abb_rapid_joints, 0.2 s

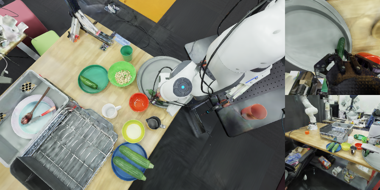R joints 25 36 -26 -142 -25 181 91, 465 -33 25, 11 -21 -97, 89 46 0, 31. Camera 615 165 854, -9 -27 -96, -94 33 0
MoveAbsJ [25.0,35.8,-25.7,-142.3,-25.0,181.2,90.9], vmax, fine, tool0;
g_MoveTo 31.4;

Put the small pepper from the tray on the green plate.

MoveAbsJ [25.6,35.9,-26.0,-142.2,-24.9,180.7,91.1], vmax, fine, tool0;
g_MoveTo 36.7;
